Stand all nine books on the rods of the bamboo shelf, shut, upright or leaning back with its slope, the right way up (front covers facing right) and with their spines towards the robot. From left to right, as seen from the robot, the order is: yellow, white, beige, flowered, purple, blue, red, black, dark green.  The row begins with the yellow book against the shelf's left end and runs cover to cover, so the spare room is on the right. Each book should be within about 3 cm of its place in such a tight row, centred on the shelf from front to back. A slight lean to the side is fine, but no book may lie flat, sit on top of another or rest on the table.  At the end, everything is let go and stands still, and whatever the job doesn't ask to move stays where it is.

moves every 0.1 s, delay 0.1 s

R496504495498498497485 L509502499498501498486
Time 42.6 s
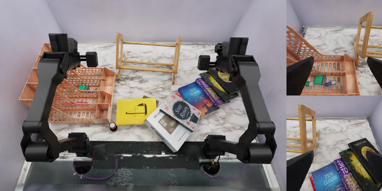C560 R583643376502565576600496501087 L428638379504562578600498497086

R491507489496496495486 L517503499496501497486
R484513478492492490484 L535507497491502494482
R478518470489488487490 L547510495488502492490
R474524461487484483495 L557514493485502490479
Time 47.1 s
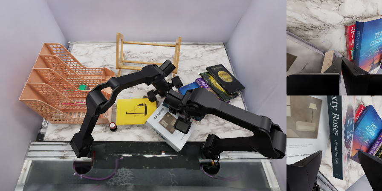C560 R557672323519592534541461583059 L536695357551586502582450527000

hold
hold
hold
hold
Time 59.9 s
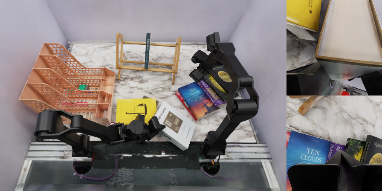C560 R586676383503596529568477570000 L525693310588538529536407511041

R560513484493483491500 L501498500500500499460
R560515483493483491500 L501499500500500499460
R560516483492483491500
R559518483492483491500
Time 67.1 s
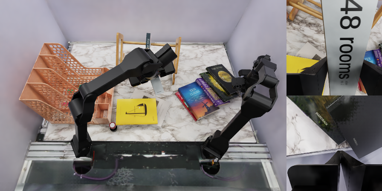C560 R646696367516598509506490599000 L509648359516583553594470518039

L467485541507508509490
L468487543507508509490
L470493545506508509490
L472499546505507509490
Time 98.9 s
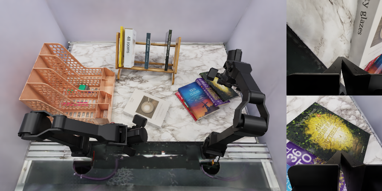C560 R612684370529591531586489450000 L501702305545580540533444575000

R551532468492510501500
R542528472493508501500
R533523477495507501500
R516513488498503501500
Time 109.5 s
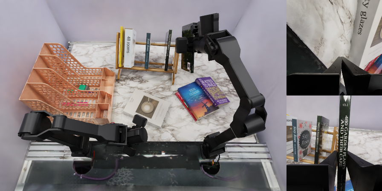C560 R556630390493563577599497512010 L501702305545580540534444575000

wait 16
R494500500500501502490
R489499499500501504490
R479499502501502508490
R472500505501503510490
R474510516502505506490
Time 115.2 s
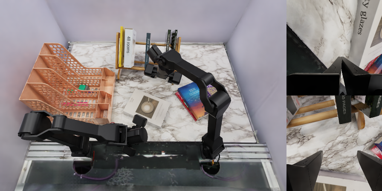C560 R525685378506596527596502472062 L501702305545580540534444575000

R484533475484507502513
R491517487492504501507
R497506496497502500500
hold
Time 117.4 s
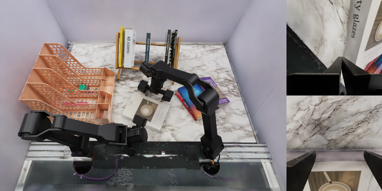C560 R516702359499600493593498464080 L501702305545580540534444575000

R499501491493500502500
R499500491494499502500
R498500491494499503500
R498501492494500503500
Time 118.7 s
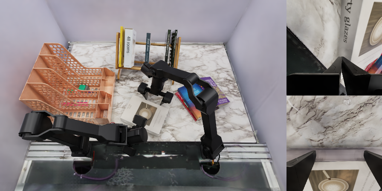C560 R515702354494598480593499464080 L501704306545580540533443575000

L503514508
L503507509
L504502510
L504500508
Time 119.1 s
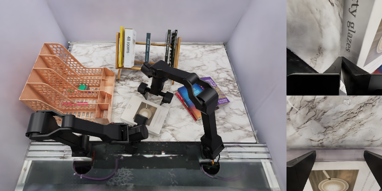C560 R515702354494598480593499464080 L503709309545580540533444575000

L503500507
L503500506
L503500506
L502497506
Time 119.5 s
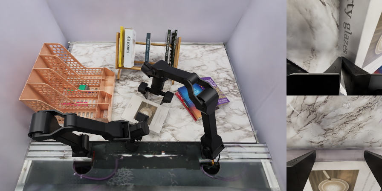C560 R516702355495598482593499464080 L504709311545580539534444576000

L502494505
R499501498 L502488503
R499501498 L501483502
R499501497 L501479503
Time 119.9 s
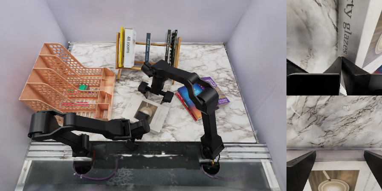C560 R516702356494598483593499464080 L504707311544581538535445576000

R499501497 L502477503502499499500
R499502498 L502475504503499499500
R499503497 L503474505504499498500
R498503497 L503473508504499498500
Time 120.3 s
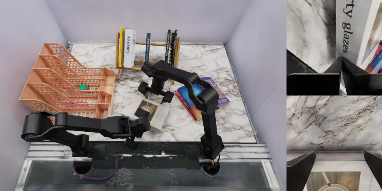C560 R516702356494598483593499464080 L504700312544581539535444575000

R499504497 L504473510504500498500
R499505497 L505475511504500498500
R498505497 L505478512503499498500
R498505497 L505480514503499498500
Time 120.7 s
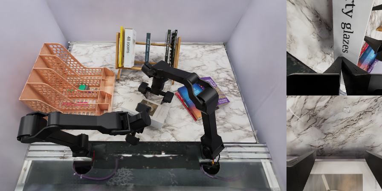C560 R516703356494598484593499464080 L505690315547577543534440572000

R498506496 L505482515503499498500
R498506496 L506484516504500499500
R498506496 L506485516503500499500
R498507496 L506488516503500500500
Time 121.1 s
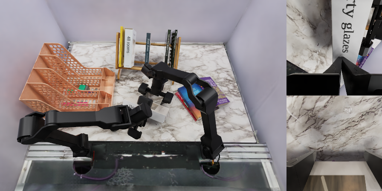C560 R516705356495599484593499464080 L508682320549574547531435570000

R498506497 L506491516502499500500
R504500501 L506493517502499500500
R510494506 L506494518502500499500
R520482512502500500500 L507495519502500499500
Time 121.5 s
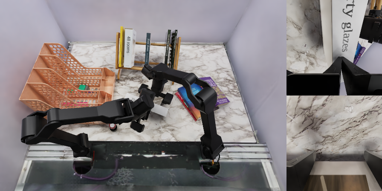C560 R517707356494598482593499464080 L512677328550570550529432567000

R529472516506500498500 L507497520502500500500
R542469514511497494485 L507499519502500500500
R551470510514494491485 L507499519502500500500
R558479505511487489481 L506501516
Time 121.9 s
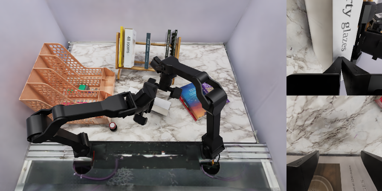C560 R530696360499599490594498466064 L515674336552568553528429564000

R562487504508482488490 L505502513501500501500
R564492502506477486492 L504503512501500500500
R563491502505476486508 L504504512
R563491502505475486500 L502504508
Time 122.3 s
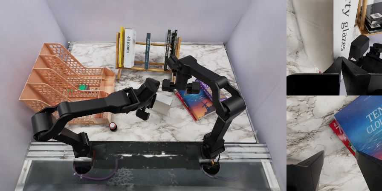C560 R554691360516599502598484492051 L518674342552566554527427563000

R563490502504474486500 L500504502
R564490503504474484500 L499504499
R563489503503473484500 L499504499
R550491502502479486500 L499504500
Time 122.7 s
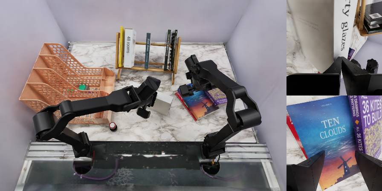C560 R580687359531594515590466526050 L518674343552566554527427563000

R537493501501484489500 L498504500
R518496501501492494500 L499503499
R507499500 L499503500
L499503500
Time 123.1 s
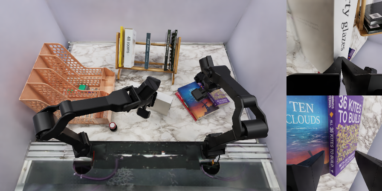C560 R593685359538590523579456543050 L518674343552566554527427563000

L499502500
L499502500
L499502500
L499502500
L499502500
L499503500
L499503500
L499503500
L499502500
L499502500
L499502500
L499502500
L499493500500500501514
L499485500499500501511
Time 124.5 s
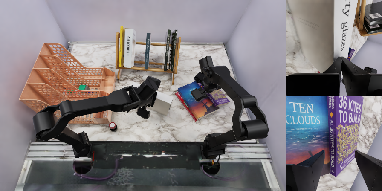C560 R593685359538590523579456542050 L518674343552566554527427563000

L500486501493500503524
L501493502488500505511
L502496502484501505522
L502499503483501506512
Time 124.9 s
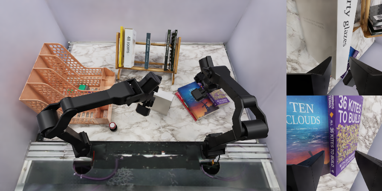C560 R593685359538590523579456542050 L517671343547576545533437571029

L502500503482500506522
L502500503482500506512
L502499503482500506522
L502499503482501506512
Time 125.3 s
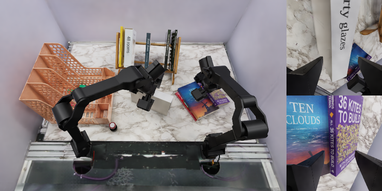C560 R593685359538590523579456542050 L518670344539589525537461584058

L502502502484501506516
L502505501486501507506
L503511500490500508506
L504515500493500508500
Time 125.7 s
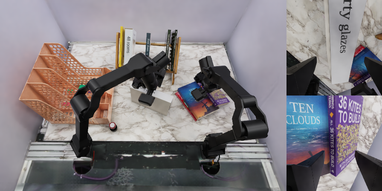C560 R593685359538590523579456542050 L518671344530595506541481590076

L505516499494500508500
L504517500494500508500
L503509500497500505460
L501501501500500501460
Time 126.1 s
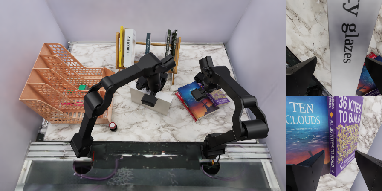C560 R593685359538590523579456542050 L519678344517598495543497590070

L501497501501500499460
L501498500500500499460
L501498500500500499462
L501498501501500500462
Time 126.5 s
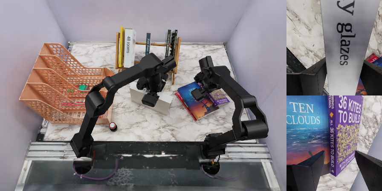C560 R593685359538590523579456542050 L519678344516599495543497590039

L501498501501500500462
hold
hold
hold
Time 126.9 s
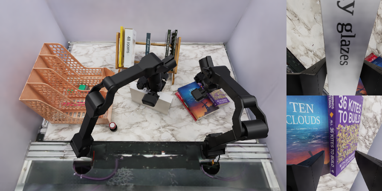C560 R593685359538590523579456542050 L520678344516599496543497590039

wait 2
L500493500501501499490
L501486500502502499490
L505478502507508497490
L509474503513514495490
L511474505517519495490
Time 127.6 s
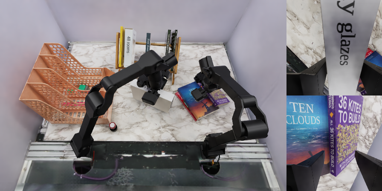C560 R593685359538590523579456542050 L521672344519598500548490587039

L511473506519521494490
L508473509521522496490
L505474511522522497490
L498476516522521501490
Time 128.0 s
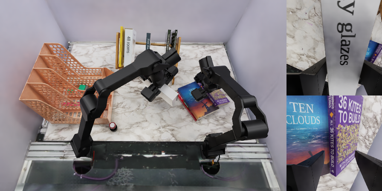C560 R593685359538590523579456542050 L523664347529594516567468567039

L492477521522520503490
L481479528522519508490
L473480533522518511490
L473485529517514511490
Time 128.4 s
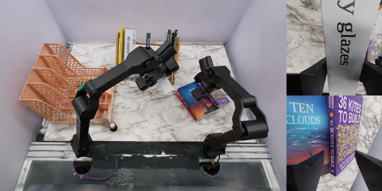C560 R593685359538590523579456542050 L518654359532587537585456529039

L476488523513511510490
L487494512507505505490
L496498504502502502490
hold
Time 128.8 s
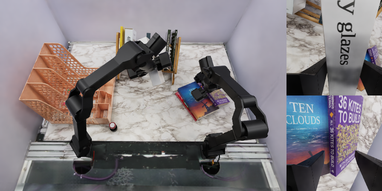C560 R593685359538590523579456542050 L510650368529584547592462511039

hold
hold
hold
L495498504502501502490
L490496508504503504490
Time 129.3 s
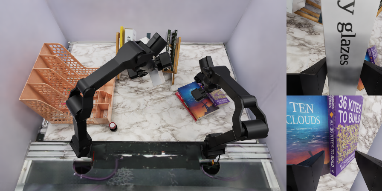C560 R593685359538590523579456542050 L510650368529584546592462511038

L480492515507506508490
L474488520509508511490
L468487525511509514490
L466486528511509516490
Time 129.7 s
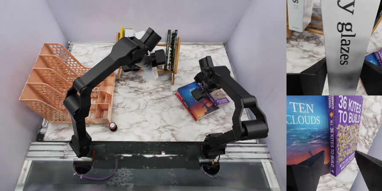C560 R593685359538590523579456542050 L501646376523582552596473499038

L468492533509508517490
L472497537508507518490
L485511538504503513490
L496520538502499508490
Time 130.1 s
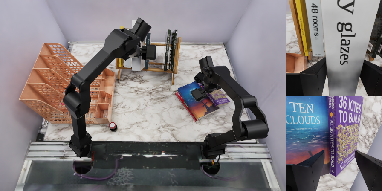C560 R593685359538590523579456542050 L490643390511579560599496487038

L503529536500498503490
L504532534499499501490
L504527526498500500490
L503521519498501500490
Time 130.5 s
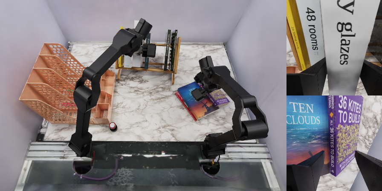C560 R593685359538590523579456542050 L490652403506579561599501488038

L502517516498502499490
L501517516
L500519516498501499490
L500518516498502499490
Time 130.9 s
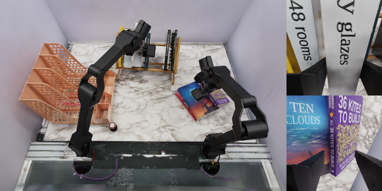C560 R593685359538590523579456542050 L491662411508581558599500487038

L492511510499498503490
L484504504500493507490
L483500501501493506490
L487501501501497503490
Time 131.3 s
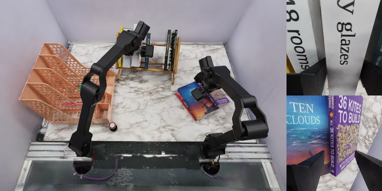C560 R593685359538590523579456542050 L487665414501582557599505491038

L492504501
L495506501
L497505500499499500514
L498502500499499500511
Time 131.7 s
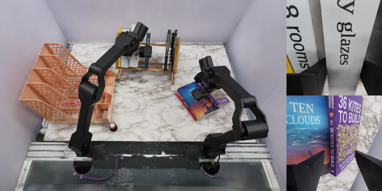C560 R593685359538590523579456542050 L485666414500581558600506492038

L499500500500500500510
hold
hold
hold
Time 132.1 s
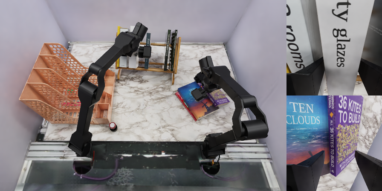C560 R593685359538590523579456542050 L484667414499582558600506493047

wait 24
R504510503 L500495493
R507522506501499500500 L500491486
R508524506502498500500 L501482473
R506521505 L500476462499499499500
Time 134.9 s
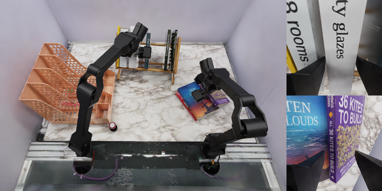C560 R595690361538589525579455542050 L484664410499582558599506492047

R505516504 L509493452496496492500
R505513504 L516512446493493486500
R502507502500500500483 L521527445491492483485
R499504500500500500483 L521528446491491482485
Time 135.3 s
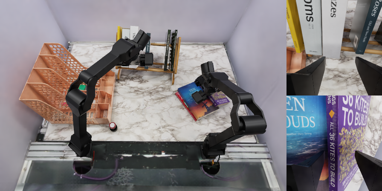C560 R596696362537589526578455542050 L487663393504584554600497497047

R499500499500500500493 L520528446491491481478
R501498500 L520529445491492481490
R503494502500500500495 L520528445491492481475
R504492502500500500495 L519528445490492481492
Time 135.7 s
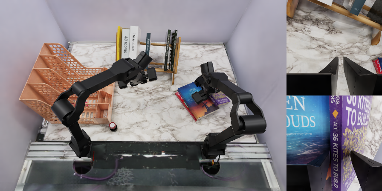C560 R597696362538589526578455543033 L496677367522587543594470512006

R506489503500500500493 L518528445490492481500
R507487503500500500495 L518528445489493481500
R509486505500500500493 L514523453491494483500
R510486505500500500495 L511518462492495486500
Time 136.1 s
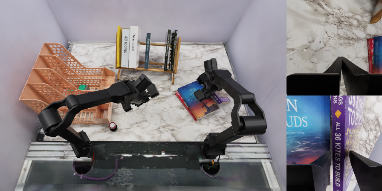C560 R599693363538589525578455543028 L502688347538585535584452526000

R512485506501500500494 L505510480496497493500
R513485506501500500495 L502503493498499498500
R516485508500500500494
R518485510500500500495
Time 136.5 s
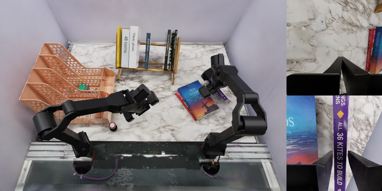C560 R603687365537589526578455543024 L505693337547583531576444534000

R518489509497500505500
R516492508494499511500
R514496507494499513500
R512498507494499512500
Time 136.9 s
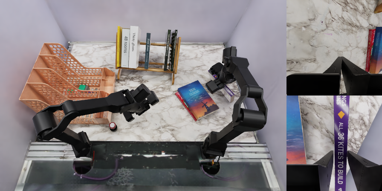C560 R611682369529593521582465545021 L505692337547583531576444534000

R511500507494500511505
R510502506494500510505
R508506504496500508508
R505506503497499505500
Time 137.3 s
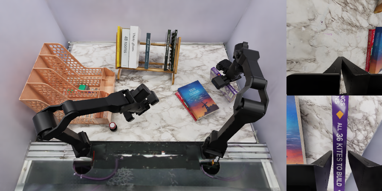C560 R615682371514598514586481547027 L505692337547583531576444534000

R503507502
R501509501
R501508500499500501469
R501506501500501501469
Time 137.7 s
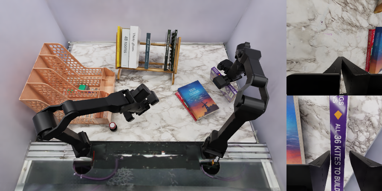C560 R617684372511599512586484548026 L505692337547583531576444534000

R500500500500500500480
R500500499500500500481
R500501500500500500481
R499500500500500500481
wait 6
R498493500
R498487500
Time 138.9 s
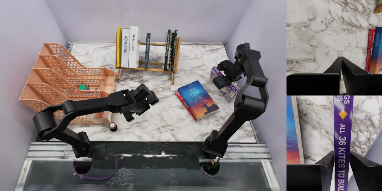C560 R617685372511599512586484548019 L505692337547583531576444534000

R487478501503503501490
R477472502505505502490
R466468502508506504490
R460467502509506505490
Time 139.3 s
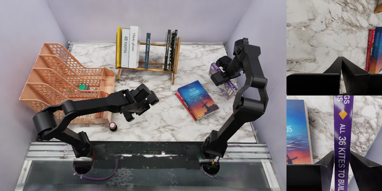C560 R610676372510598515589484544019 L505692337547583531576444534000

R458468501509508505490
R457468501510507505490
R457468500510507505490
R457467500511507506490
